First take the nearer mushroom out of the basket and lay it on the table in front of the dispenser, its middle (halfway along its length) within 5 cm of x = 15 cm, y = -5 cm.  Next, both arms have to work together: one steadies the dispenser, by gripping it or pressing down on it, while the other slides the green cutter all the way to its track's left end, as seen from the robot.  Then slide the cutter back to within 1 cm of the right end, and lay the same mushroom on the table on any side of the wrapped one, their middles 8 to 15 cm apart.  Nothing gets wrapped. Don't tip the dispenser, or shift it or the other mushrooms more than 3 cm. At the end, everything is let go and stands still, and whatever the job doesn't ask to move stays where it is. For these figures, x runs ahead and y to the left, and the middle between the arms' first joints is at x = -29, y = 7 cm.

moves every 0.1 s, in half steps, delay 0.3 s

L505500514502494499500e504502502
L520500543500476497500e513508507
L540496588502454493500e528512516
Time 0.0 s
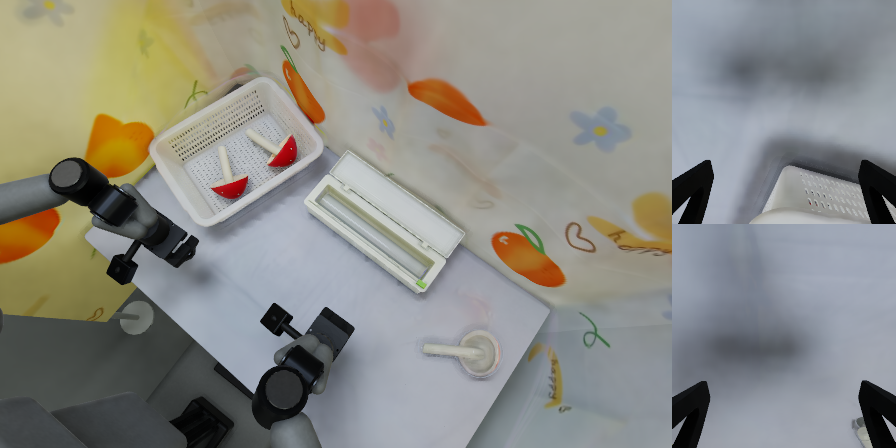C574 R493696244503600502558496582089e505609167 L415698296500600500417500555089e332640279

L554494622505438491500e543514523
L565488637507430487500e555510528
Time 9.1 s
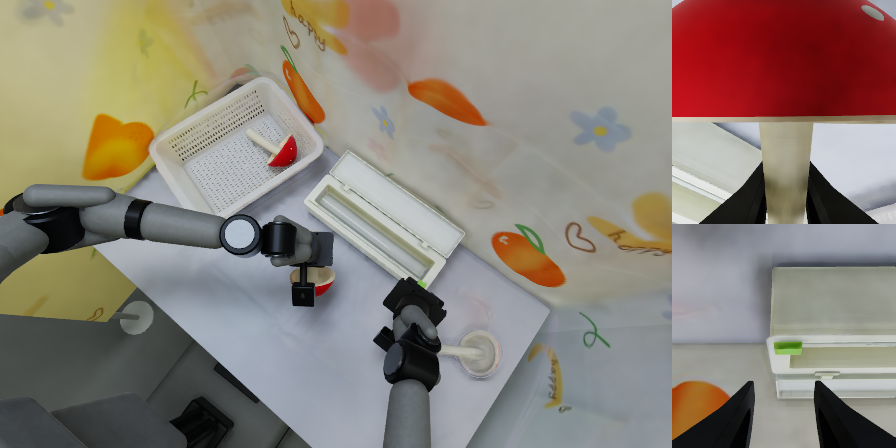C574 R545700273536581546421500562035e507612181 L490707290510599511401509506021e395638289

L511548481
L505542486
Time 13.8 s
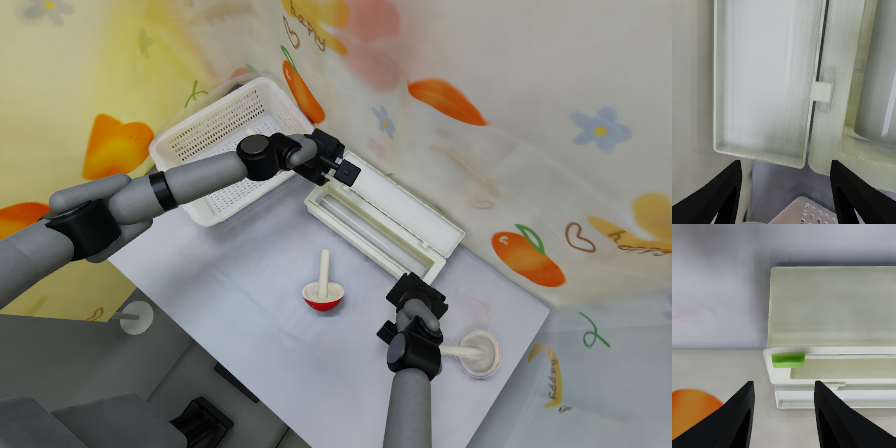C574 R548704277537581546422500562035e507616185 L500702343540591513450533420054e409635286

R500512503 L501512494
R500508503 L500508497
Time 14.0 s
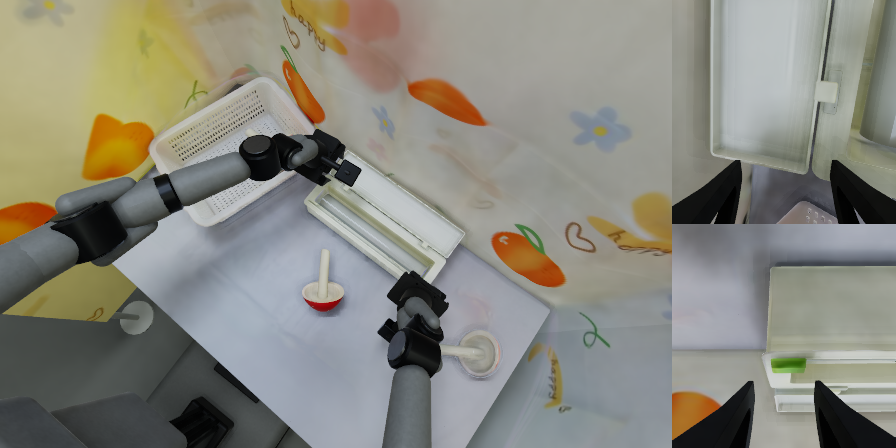C574 R548705277537581546422500562035e507617186 L500704343540591513450533420054e410635285

R500502503502500499477 L501508494
R500498503502500499477 L498510494
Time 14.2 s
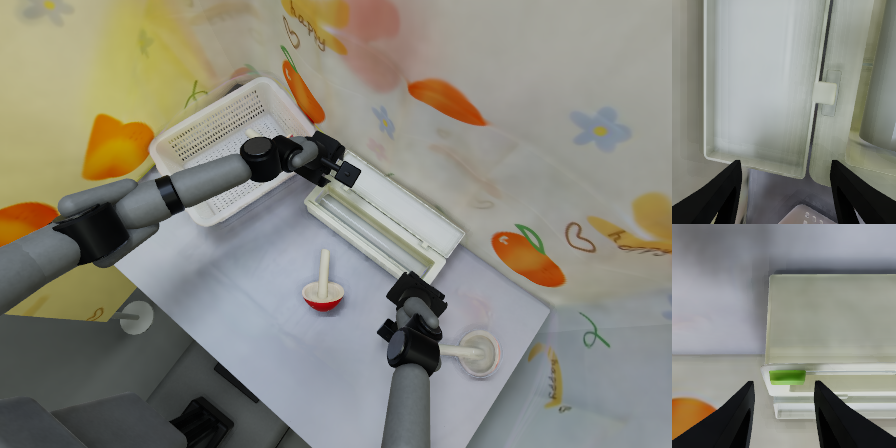C574 R548707277536581546421500562035e507618187 L500705343540591513450533420054e410635285

R502498503502500499487 L496510495
R503498500502500499493 L497514492
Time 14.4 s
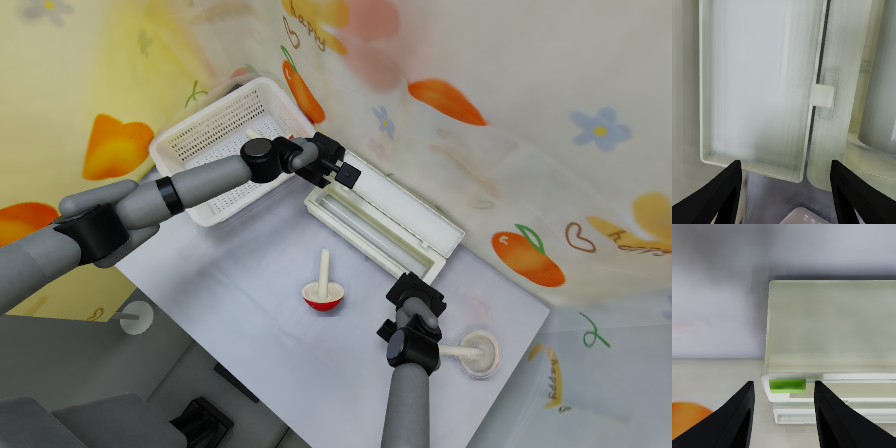C574 R548708277536581545421500562031e507618187 L500706343540591513450533420054e410636285

R501498502502500499493 L494514495
R501498502502500499493 L494514495
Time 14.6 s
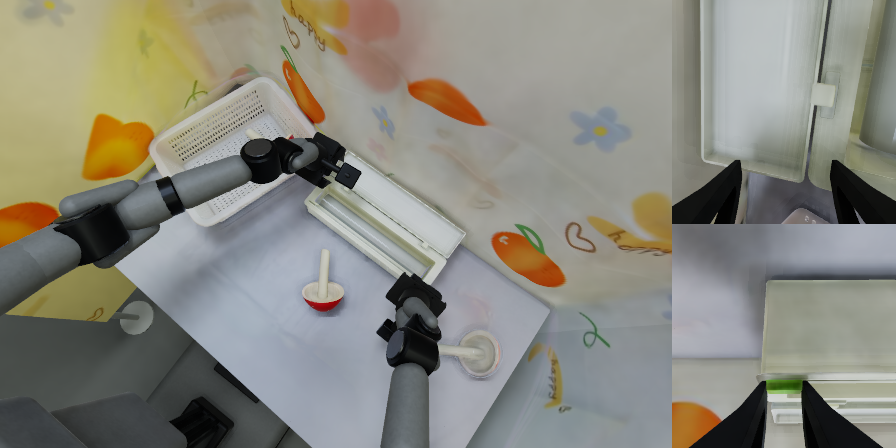C574 R548708277536581546421500562020e507619187 L500706343541590513450534421054e410636285

L494514495
L494514495
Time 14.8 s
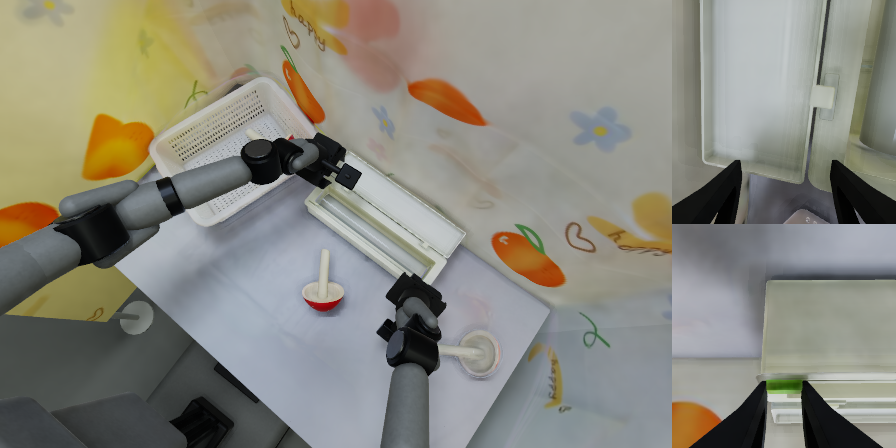C574 R548708277536581546421500562020e507619187 L501706343541590513449535421054e410636285

L494514495
L494512495
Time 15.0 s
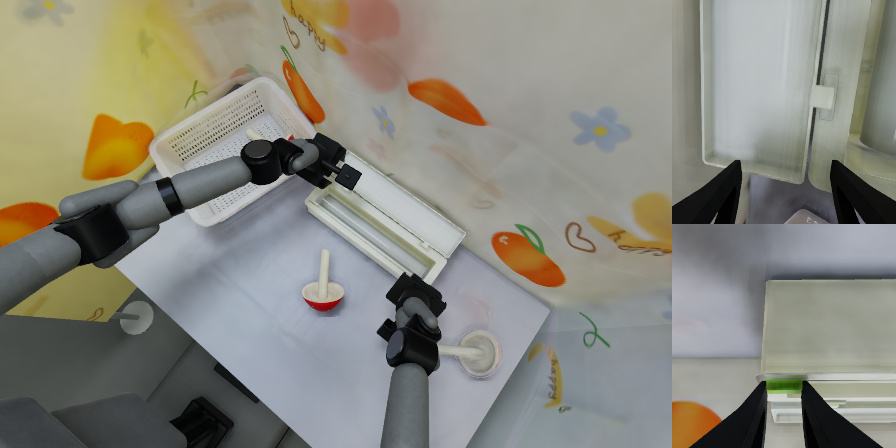C574 R548708277536581546421500562020e507619187 L501706343541590514449535421054e410636285

L494512495
L495512494
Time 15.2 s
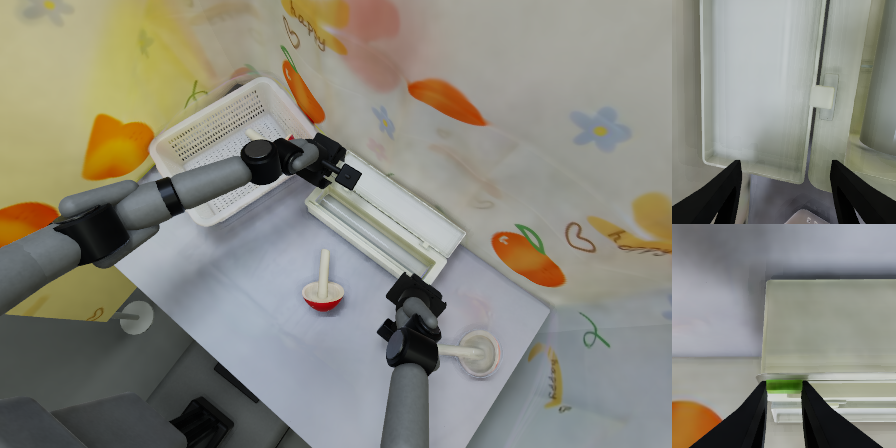C574 R548708277537581546421500562020e507619187 L501706343541590514449535421054e410636285

L496510495
L496510495
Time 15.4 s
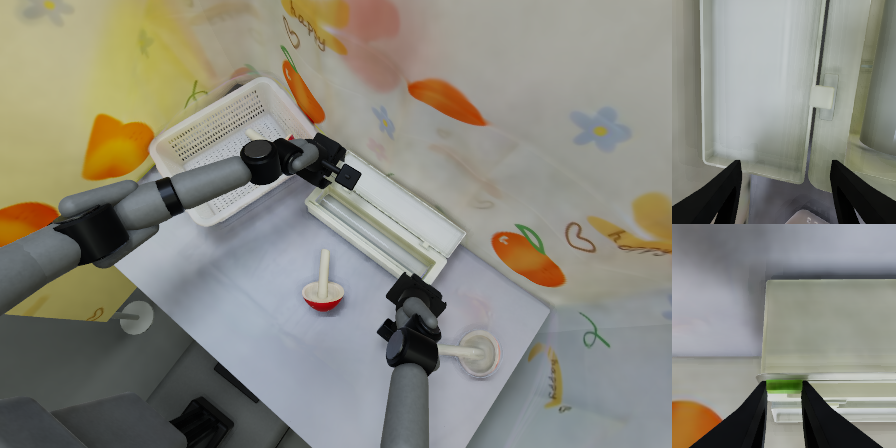C574 R548708277537581546421500562020e507619187 L501706343541590514449535421054e410636285

L496510495
L496510495
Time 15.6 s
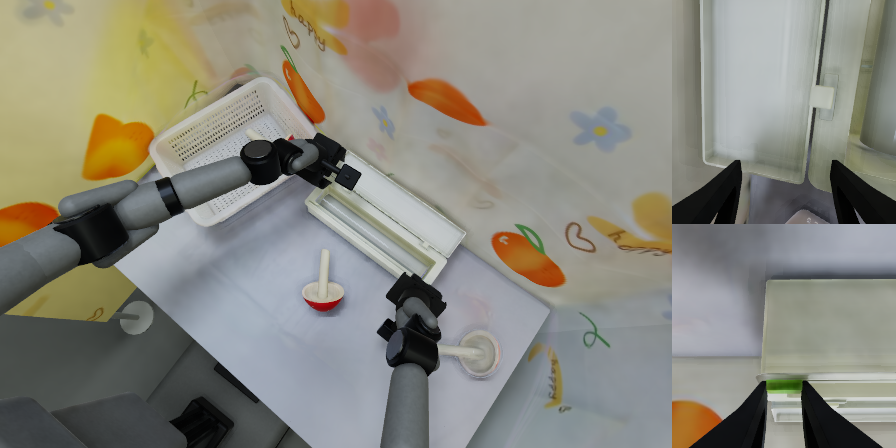C574 R548708277537581546421500562020e507619187 L501706343541590514449535421054e410636285

L496510495
L496510495
L496510495
L496510495
L496510495
R484500512 L496510495
R468500524 L496510495
R451500538 L496510495
R441502545 L496510495
R440502546 L496510495
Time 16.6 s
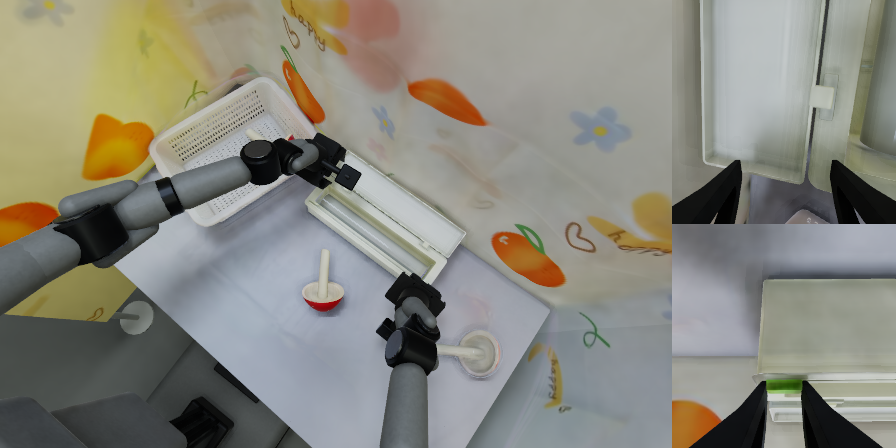C574 R547708278537581547421500562020e507619187 L501706343541590514449535421054e410636285

R440502546 L496510495
R440502546 L496510495
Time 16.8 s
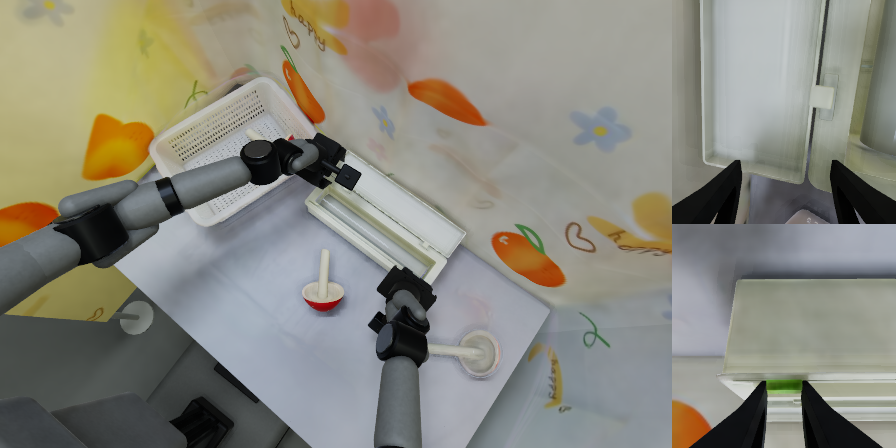C574 R541708283537580547421500562020e507620189 L501706343541590514449535421054e410636285

R440502546 L496510495
R441502545 L496510495
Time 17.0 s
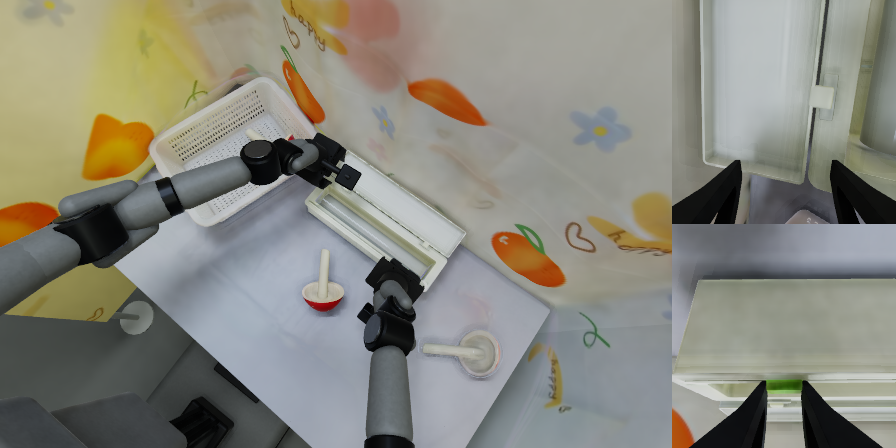C574 R535708287537580547421500562020e506621191 L501706343541590514449535421054e410636285

R441502545 L496510495
R441502545 L496510495
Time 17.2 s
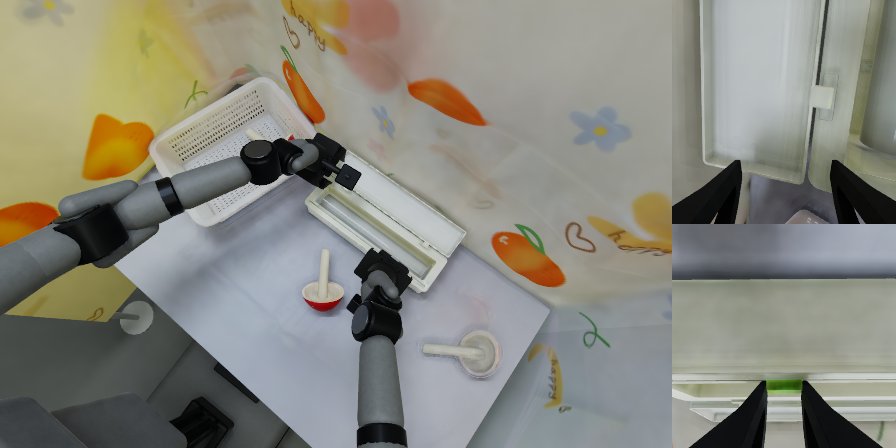C574 R530708292537580547421500562020e506622194 L501706343541590514449535421054e410636285

R441502545 L496510495
R443502547 L496510495
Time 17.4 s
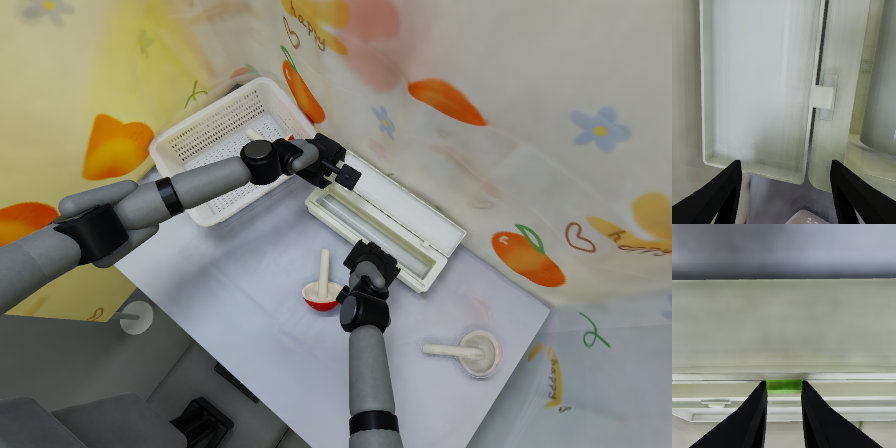C574 R526708295536580547421500561020e506623196 L501706343541590514449535421054e410636285

R441502545 L496510495
R440502546 L496510495
